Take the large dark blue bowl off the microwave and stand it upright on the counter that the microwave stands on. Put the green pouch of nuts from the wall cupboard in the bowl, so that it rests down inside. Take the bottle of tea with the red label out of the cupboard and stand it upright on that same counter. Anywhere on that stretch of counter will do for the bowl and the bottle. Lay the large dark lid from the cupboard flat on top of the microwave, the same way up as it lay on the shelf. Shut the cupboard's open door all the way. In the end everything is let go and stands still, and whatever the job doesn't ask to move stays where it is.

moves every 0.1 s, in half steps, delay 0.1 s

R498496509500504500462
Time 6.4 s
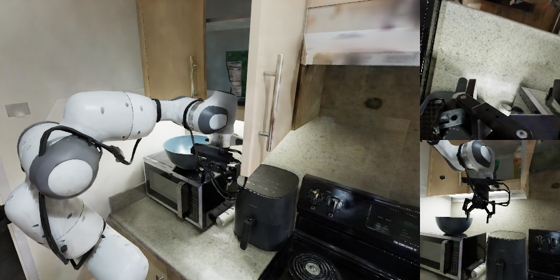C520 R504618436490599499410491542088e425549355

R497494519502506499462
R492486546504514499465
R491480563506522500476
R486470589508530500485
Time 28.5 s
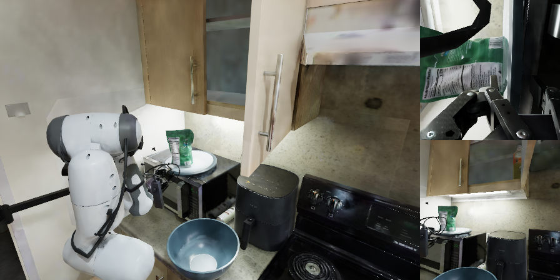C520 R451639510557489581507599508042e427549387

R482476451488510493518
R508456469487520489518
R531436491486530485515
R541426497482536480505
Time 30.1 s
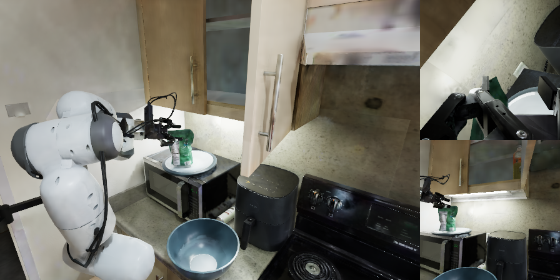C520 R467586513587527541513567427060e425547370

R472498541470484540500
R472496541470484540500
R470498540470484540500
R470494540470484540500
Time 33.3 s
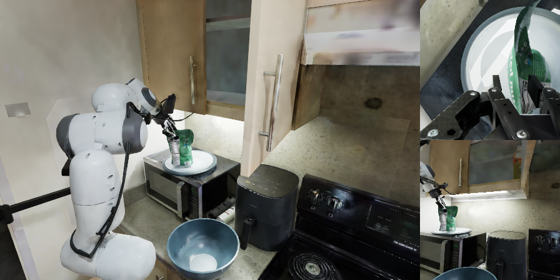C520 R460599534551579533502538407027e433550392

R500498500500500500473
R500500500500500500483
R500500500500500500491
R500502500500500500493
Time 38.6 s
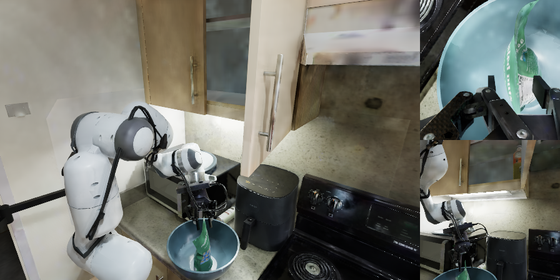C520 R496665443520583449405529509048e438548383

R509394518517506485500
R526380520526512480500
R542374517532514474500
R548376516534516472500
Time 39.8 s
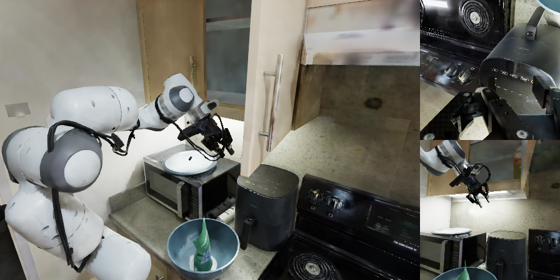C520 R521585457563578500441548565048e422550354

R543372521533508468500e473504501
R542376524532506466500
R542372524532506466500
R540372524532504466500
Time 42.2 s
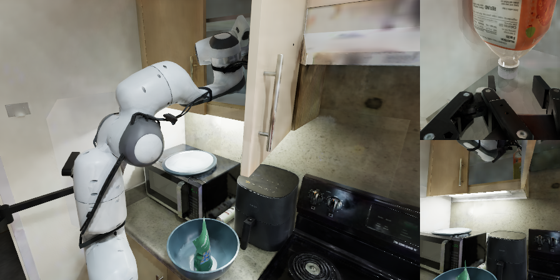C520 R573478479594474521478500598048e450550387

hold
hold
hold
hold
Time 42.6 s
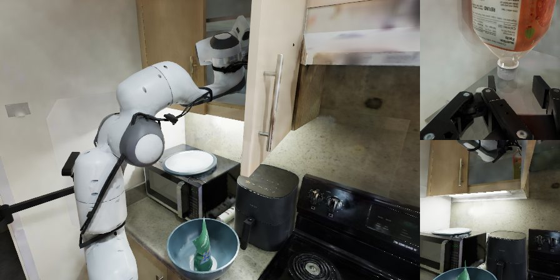C520 R574478479594475521478500598048e451551387

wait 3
R506500500
R513498503
R531494508
R540492510
R533492507501500498500
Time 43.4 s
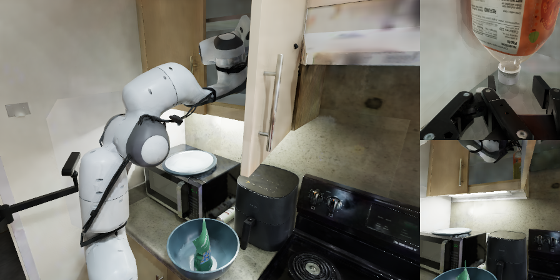C520 R579478480594475521478500598048e455552390

R524492506
R518492503
R520494505
R518496505
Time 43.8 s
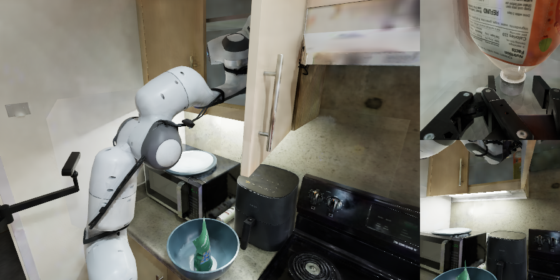C520 R584477481594474521478500598048e461555393

R514496504
R509496504
R509496504
R511496503
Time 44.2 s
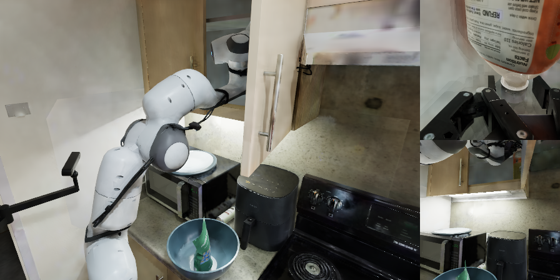C520 R587476482594474521478500598048e465558396

R511498503
R505498503500500500460
R498498501500500500460
R498500501500500500460
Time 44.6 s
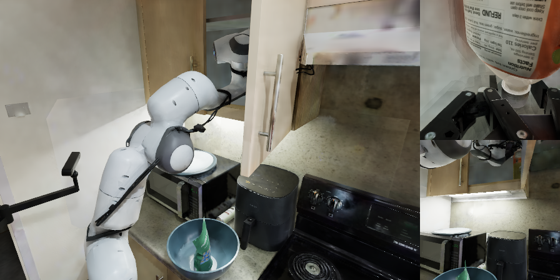C520 R588476482594473521478500598035e467559397

R498502501501500502466
R498502501501500502469
R498502501500500500470
R498502501500500500470
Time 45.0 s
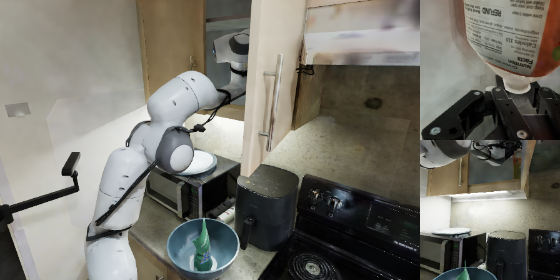C520 R588476482594474521478500598030e467559397

R501502502
hold
hold
R499494502
R497488505
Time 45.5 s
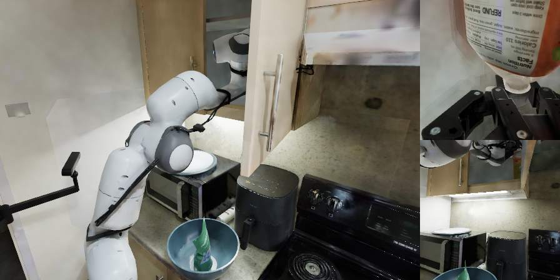C520 R588476482594474521478500598030e467559397

R481482505
R461478503
R439478490
R427478477
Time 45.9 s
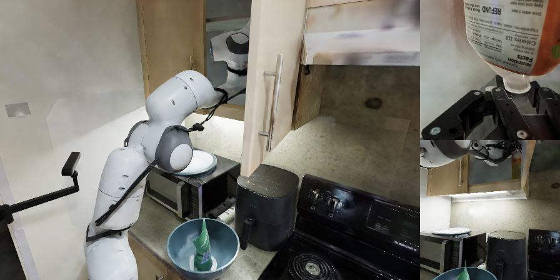C520 R583476485595476522477500597030e462557395

R424480457
R425482448
R424484443
R422482443
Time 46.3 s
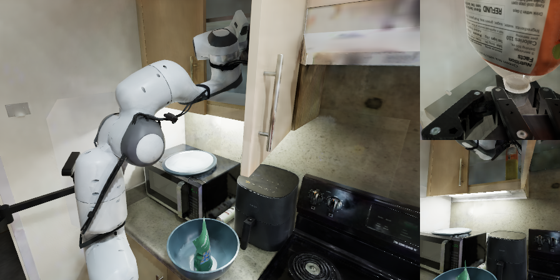C520 R568475476595476521478500598030e446550385

R424482443
R424480443
R424480443501496496490
R419480442501492496490
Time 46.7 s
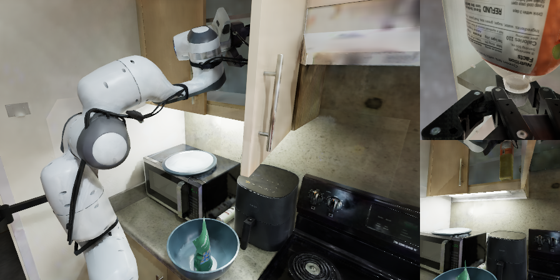C520 R553475466594475522477500597030e430548373

R409484436501486496490
R400488433499482498490
R403520444499488498490
R413552456
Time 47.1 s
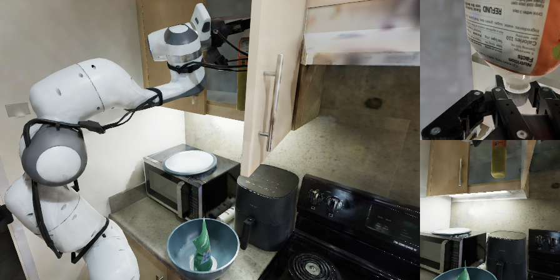C520 R534477454592476532467500594030e413551361

R433592483501510496490
R443604495501516496490
R449608498503522495490
R445606497503520495490
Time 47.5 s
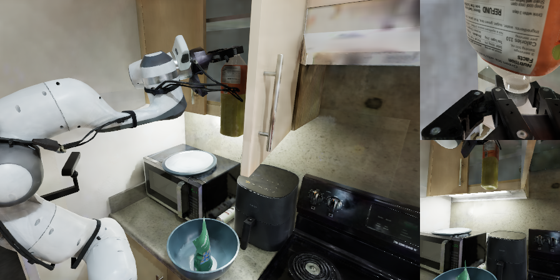C520 R523504454594477524476500597030e396558355

R444602493502520493490
R445602495500520494490
R442600502500516494490
R440598507503514495490
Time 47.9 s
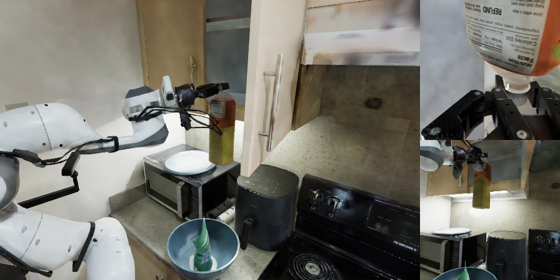C520 R513532454597477511489501599030e384566353

R434596510503508495490
R431594513502506493490
R426592519502500493490
R425588521
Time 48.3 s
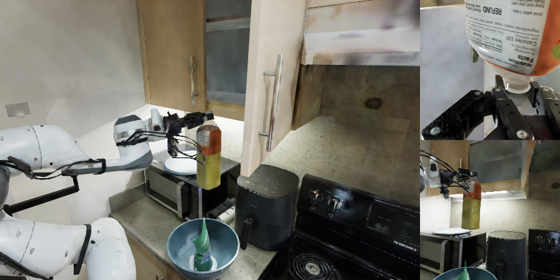C520 R500559458597476508492500600030e377573351

R421584528501494496490
R418580533503490495490
R413578539503482495490
R412576541502480493490
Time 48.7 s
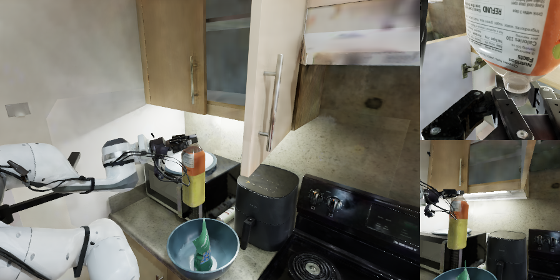C520 R484582466596477517483500599030e374577347

R412576541502478493490
R414578543503480495490
R419582544503478495490
R421582543503478495490
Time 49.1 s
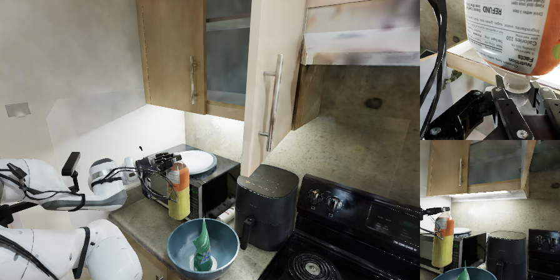C520 R466604474591477533466501594030e373579346

R438582532503480495490
R453580526505484495490
R474568518505490495490
R483558513503492495490
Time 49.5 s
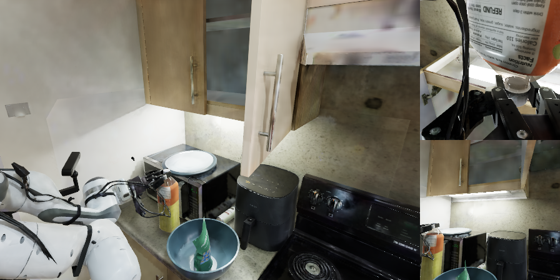C520 R456626479586476545454500589030e370580351

R490540509503496495490
R490534507503498497490
R493522506505500496490
R494514508505500495490e474538511
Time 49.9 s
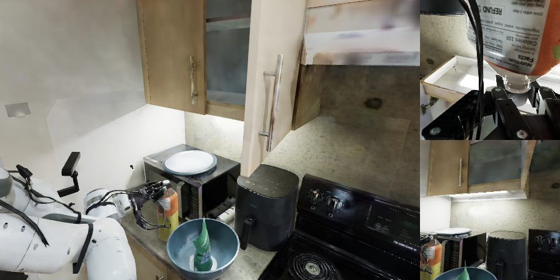C520 R455638479586477546452500588030e366584356

R495500505502500493490e475540499
R493492506503500495490
R493492506
R495492505
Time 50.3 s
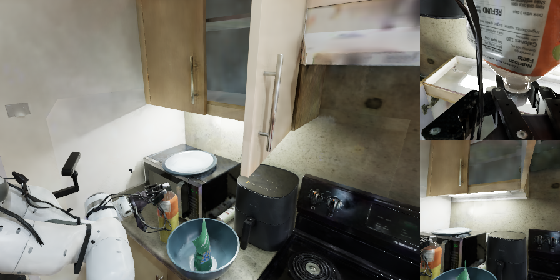C520 R455639479585475546453500588030e363589358

R495492505
R495492505
R495492505
R495492505
R495492505
R499492502
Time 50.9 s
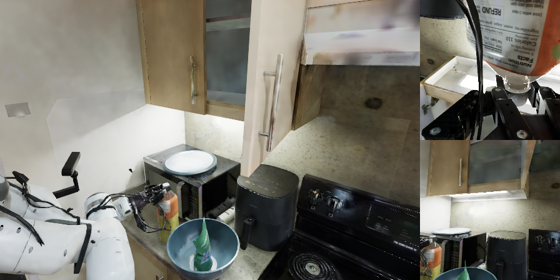C520 R455639480585475546452500588030e363588358

R501492502
R500492500
R500496500
hold
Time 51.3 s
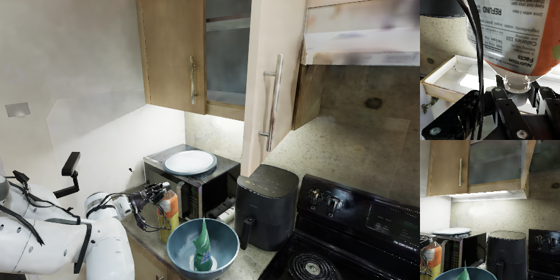C520 R455638480585475546452500588030e363588358

hold
R500498500499500498528
R498498501500500500528
R500498500500500500528
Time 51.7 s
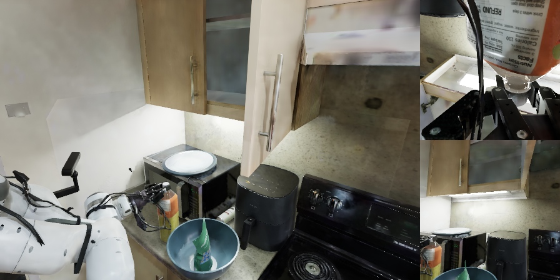C520 R455636480585472545453500588039e363589358

R498518501497498505519e495512495
R503514497499500502510e493514496
R500508500
R500504500
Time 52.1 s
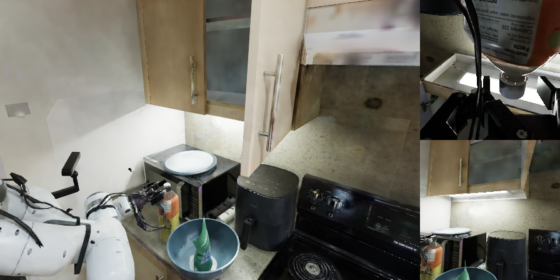C520 R455638480585473546452500588058e362590357

hold
hold
hold
hold
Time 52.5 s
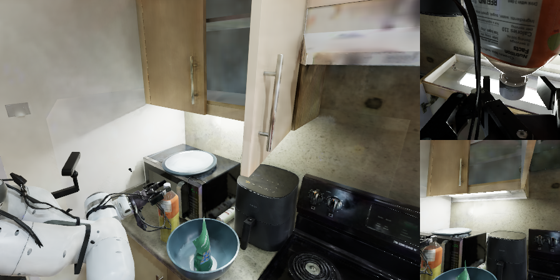C520 R455638480585474546452500588058e363590356

hold
R497490497
R493480496
R489454489
R486436481501502502500e524486439
R526424474505512509500e529476455
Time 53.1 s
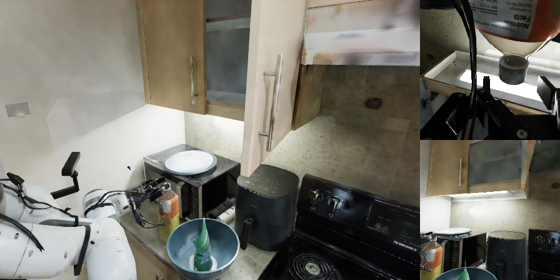C520 R453629479585474545453499588058e365587353

R564422470507522517500
R601424474508530521500
R602430478508532523500
R602432471510532522500
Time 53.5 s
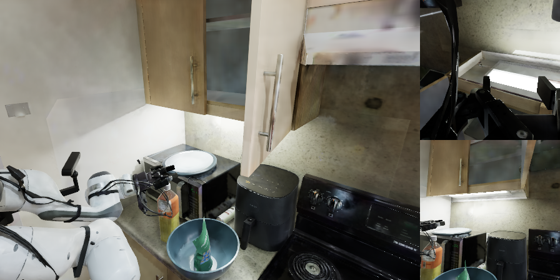C520 R471613472596485525473488596058e370580351

R601432467511530524500
R595440446511528530500
R588450428514526536500
R570468408515520539460
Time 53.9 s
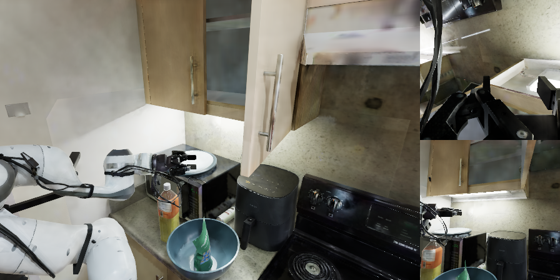C520 R493600460600505502500475597058e375574352

R556478397516514541460
R544490384518510543460
R539494381521510544460
R532504377521508544465
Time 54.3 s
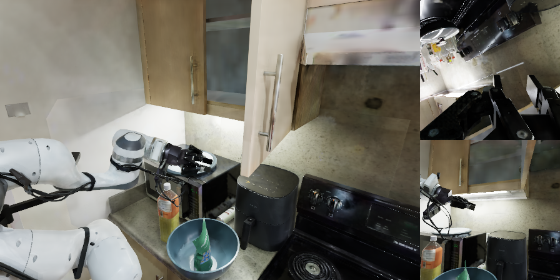C520 R504597437593537494520464591025e381575338

R529506375519504545475
R521514374520502542484
R516516373522502542494
R512518374520500542500
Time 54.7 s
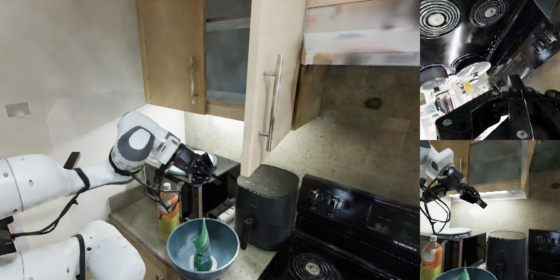C520 R510600409576565499536459584000e384585322

R512518374520498542500
R512518374522500542500
R512518374523500544500
R510518374523500544500
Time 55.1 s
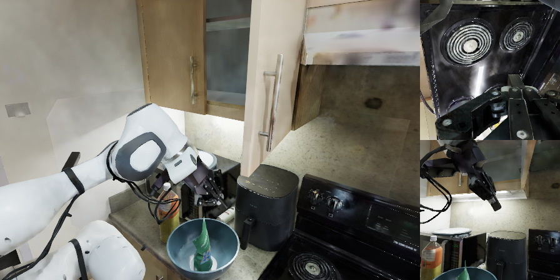C520 R512604382552585512550459577000e386594314

R510516374522500542500
R513516378522500542500e525466501
R516514379522500542500e538452502
R522498402526498541500
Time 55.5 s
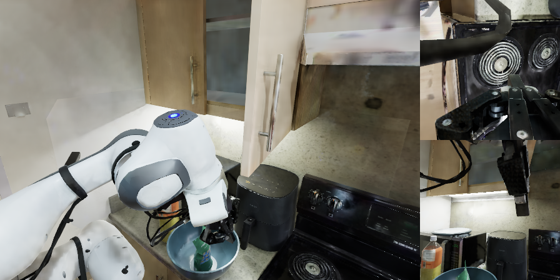C520 R515608355524593527563463569000e392591311

R526486428529496537500
R536470471536494533500
R539458497538496531500
R541444534541496526500e593466491
